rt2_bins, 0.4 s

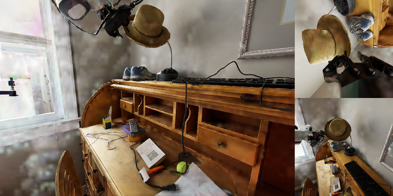R 744 -90 701, 92 31 -25, -39 64 -66, 43. Camera 239 -661 458, 77 61 -18, 62 -78 1

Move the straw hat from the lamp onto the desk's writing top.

0 137 131 125 129 128 129 142
